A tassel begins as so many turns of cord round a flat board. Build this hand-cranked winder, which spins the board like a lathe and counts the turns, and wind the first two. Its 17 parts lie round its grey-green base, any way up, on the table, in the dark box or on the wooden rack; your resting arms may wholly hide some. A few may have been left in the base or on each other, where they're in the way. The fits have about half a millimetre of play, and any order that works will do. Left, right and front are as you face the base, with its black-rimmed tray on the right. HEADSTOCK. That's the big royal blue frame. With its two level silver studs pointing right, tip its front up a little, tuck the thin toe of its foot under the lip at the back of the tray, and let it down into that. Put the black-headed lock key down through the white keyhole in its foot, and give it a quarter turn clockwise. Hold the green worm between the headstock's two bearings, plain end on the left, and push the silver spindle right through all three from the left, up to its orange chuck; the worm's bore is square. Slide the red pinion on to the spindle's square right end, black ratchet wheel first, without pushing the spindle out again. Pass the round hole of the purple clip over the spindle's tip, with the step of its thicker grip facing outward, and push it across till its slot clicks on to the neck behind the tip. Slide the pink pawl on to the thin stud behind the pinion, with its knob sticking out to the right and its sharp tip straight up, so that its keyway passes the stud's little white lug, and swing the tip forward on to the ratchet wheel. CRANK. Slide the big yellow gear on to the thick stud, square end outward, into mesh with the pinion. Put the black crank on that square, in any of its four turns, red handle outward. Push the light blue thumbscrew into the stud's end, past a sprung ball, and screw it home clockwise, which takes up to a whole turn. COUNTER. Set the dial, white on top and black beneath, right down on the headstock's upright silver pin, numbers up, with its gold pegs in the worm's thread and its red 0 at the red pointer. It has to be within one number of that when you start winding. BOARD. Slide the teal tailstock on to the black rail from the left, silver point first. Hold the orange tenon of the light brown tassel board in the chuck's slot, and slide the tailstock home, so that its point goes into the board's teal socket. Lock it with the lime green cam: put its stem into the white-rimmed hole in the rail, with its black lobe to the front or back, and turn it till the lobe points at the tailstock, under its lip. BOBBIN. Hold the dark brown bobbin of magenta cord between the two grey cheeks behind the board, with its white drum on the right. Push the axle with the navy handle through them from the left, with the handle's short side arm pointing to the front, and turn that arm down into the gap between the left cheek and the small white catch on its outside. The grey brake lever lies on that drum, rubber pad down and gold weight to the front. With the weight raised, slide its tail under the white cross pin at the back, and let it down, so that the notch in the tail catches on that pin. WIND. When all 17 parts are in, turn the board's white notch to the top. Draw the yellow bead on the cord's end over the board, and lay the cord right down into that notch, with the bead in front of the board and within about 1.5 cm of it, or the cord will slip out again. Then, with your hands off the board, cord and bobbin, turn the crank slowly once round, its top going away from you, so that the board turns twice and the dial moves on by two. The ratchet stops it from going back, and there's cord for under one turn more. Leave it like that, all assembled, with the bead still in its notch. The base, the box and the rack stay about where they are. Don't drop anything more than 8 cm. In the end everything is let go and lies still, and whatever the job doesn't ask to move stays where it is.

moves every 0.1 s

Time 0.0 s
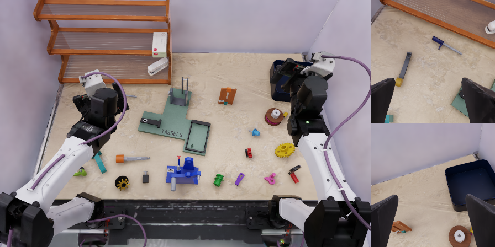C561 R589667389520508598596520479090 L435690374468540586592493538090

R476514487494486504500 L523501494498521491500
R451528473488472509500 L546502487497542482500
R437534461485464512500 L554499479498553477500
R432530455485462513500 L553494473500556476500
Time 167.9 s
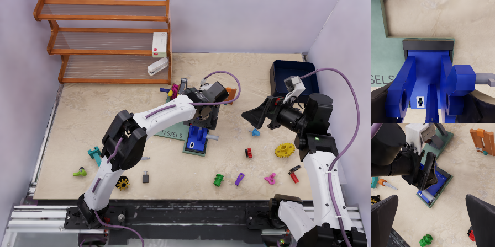C561 R557683359438531572575550543090 L519727371508591542598501480065

L502501500
L502501500
L502501500
L502500500
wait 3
L503500502503499498490
L504500504506499498490
L504500503507499497490
L504501502508499497490
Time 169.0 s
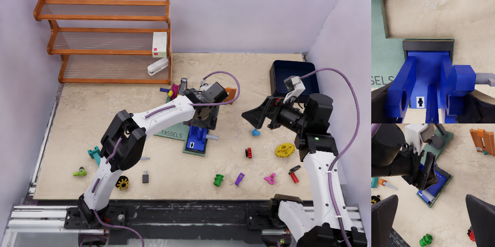C561 R557683359438531572575550543090 L519727371509590543598500480065

L501501502508499498490
L500502500507499499490
L500502500506499499490
L500502500504499500490
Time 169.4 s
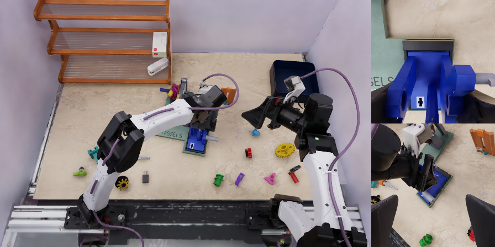C561 R557683359438531572575550543090 L518727371510588547598500480065

L500501501503499500490
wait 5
L500500501
L500500500500500500490
L500500500500500500524
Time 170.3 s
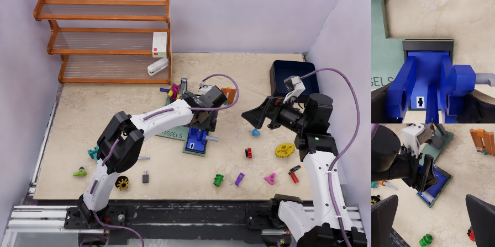C561 R557683359438531572575550543090 L518727371510588547598500480065

L500500500500500500524
L501500499500500500523
L498501498
L493498495
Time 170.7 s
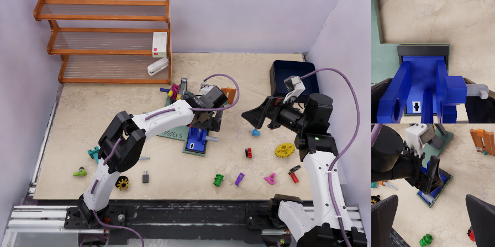C561 R557683359438531572575550543090 L520728372512587548598498480088

L493496495
L493496495
L491491491498499503500
L489485487498499504500
L489474482499500503500
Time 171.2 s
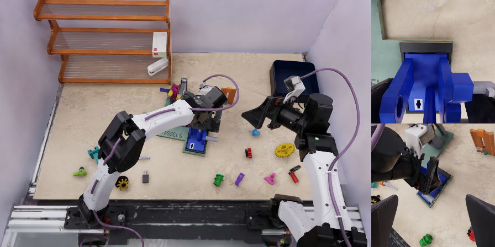C561 R557683359438531572575550543090 L519729370509588546598500480088

L493461480
L498460486503500498500
L501463492504500497500
L502471499505499496500
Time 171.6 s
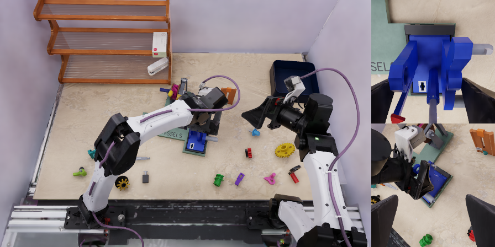C561 R557683359438531572575550543090 L517724366508589544598501480088

L502479502504499497500
L503481502504499498500
L503481502504500498500
L503481503504500497500
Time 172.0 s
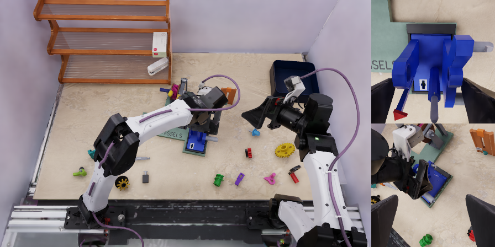C561 R557683359438531572575550543090 L517722366508589545598502480088

L504483503504500497500
L503488502503500498500
L502496502
L501503500
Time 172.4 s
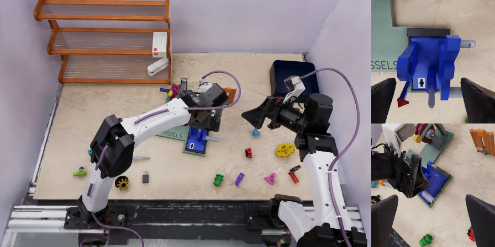C561 R557683359438531572575550543090 L518717366510587548598499480088

L500506499
L499506500
L499505500
L499505500
L499505500
L499505499
L499505500
L499505500
L494501494499507505486
L489498489498515510486
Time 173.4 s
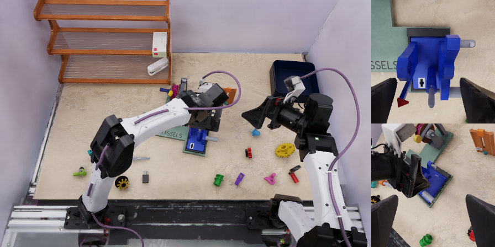C561 R557683359438531572575550543090 L517717366510587548598500479080

L486494484498519512475
L484489481498522513485
L486484480499521511475
L484481478499521511480
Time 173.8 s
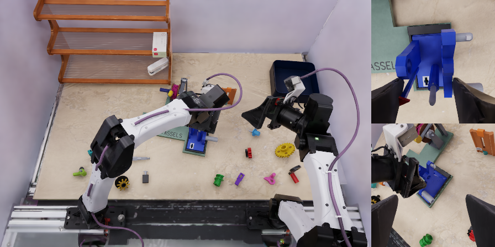C561 R557683359438531572575550543090 L517717365510587548596504472067

L484481478499521511480
L484481479498520511480
L490486486499512506500
L493493492498507503500
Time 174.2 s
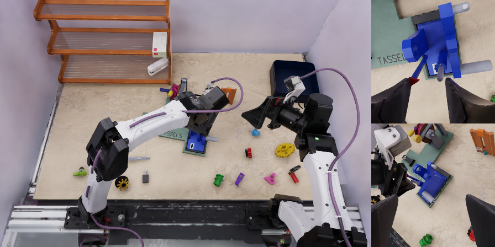C561 R557683359438531572575550543090 L514714361509589546590513458047

L490492489498512506500
L500500500500500500500
L500500500500500500500
L502501501
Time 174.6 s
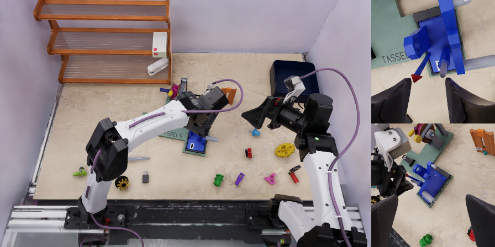C561 R557683359438531572575550543090 L513714360508589545588515455047

L502500501
L501485497
L500470494
L493465489500513505500
L488465484501527510500
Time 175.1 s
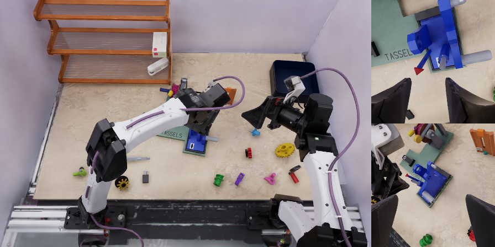C561 R557683359438531572575550543090 L513708359508589545586517452047

L480483478502542516500
L477495474503551518500
L474508470502554520506
L478513472502555519506
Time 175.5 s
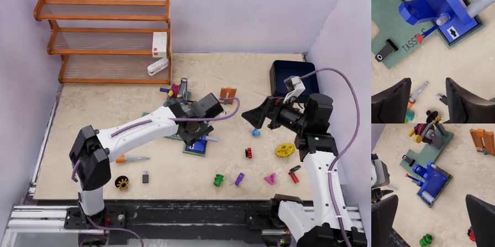C561 R557683359438531572575550543090 L503707350509591541553531421050

L481514474501555518508
L482515474501554517500
L482514474501554517505
L481515473501554516500
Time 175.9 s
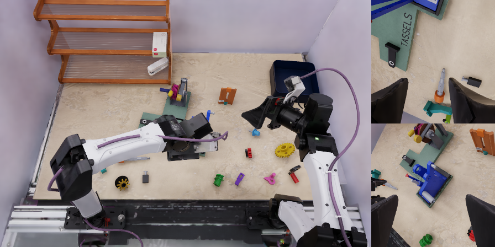C561 R557683359438531572575550543090 L494713341509593536502536407056

L481515472500554517505
L481517472500554517500
L481517472500554518505
L480519471499553518500
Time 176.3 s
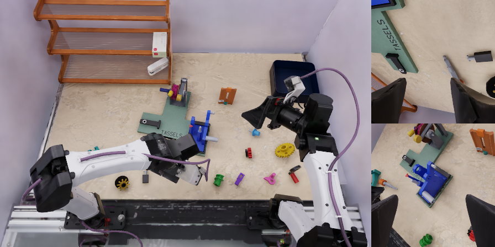C561 R557683359438531572575550543090 L485718332508594532451532419061

L479520470499553519505
L478520470498553519500
L476521469498553520505
L474521468498552520500
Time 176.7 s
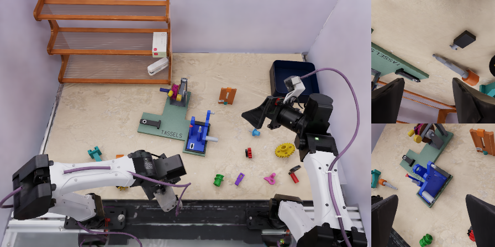C561 R557683359438531572575550543090 L478723323506595530414520453066

L473522467498548520505
L471523467498543519500
L478518477497530515500
L484512487498517510500
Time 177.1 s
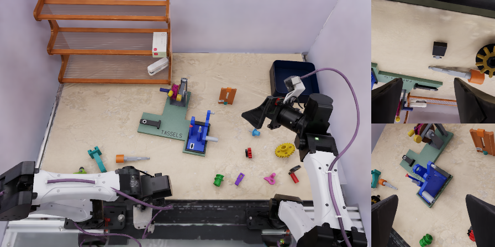C561 R557683359438531572575550543090 L472728315504596528401507490070

L491506495498508507500
L493506496498504505500
L493506496498503505500
L493506496498502504500
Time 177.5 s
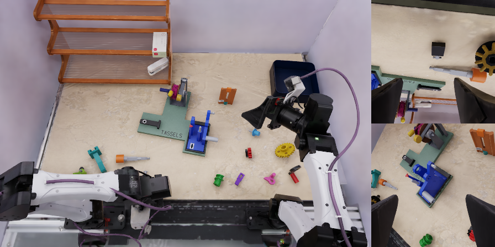C561 R557683359438532572575550543090 L471728315504596528400506494070

L493506496498501504500
L494505497498501503500
L496503498
L498502498
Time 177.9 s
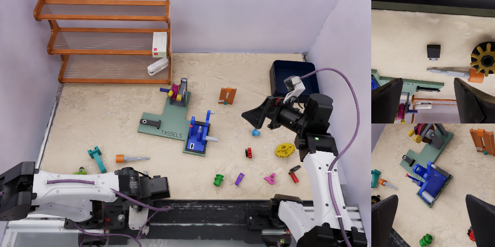C561 R557683359438532572575550543090 L470729314501596527400503495070

hold
hold
hold
hold
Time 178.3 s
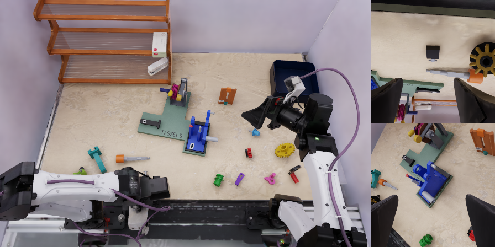C561 R557683359438532572575550543090 L470729314501596527400502495070

R481502508481501502480 L492493502491489492500
R462504516461503505480 L483486504481478483500
R442502522452502502485 L479476511476469474500
R438504525452503498500 L481468515476466468500
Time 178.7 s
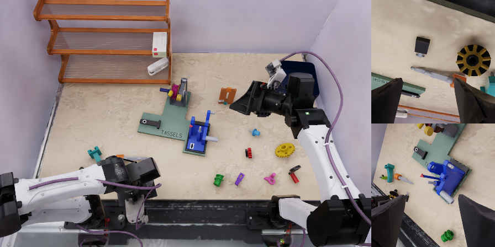C561 R542683366433549556571563531070 L463726318511598514406515469070

R438515513457505492500 L487464515478467466506
R438512504463504489500 L492461517479468465506
R438517497467504486500 L491459520480466465506
R439522493470504483500 L490457522482465464500
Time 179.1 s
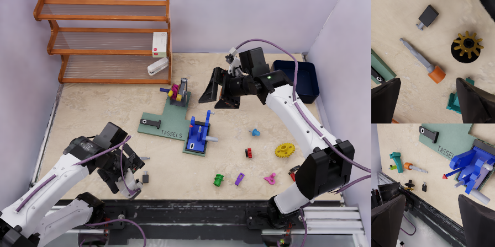C561 R519687369437570532576564511070 L454716325535593506436529429076

R442529485473504481500 L489457523482465464500
R445531479476504479500 L489457524483465464500
R449533473480504478500 L488458526483465464505
R452534470483503476500 L487456528484464464505
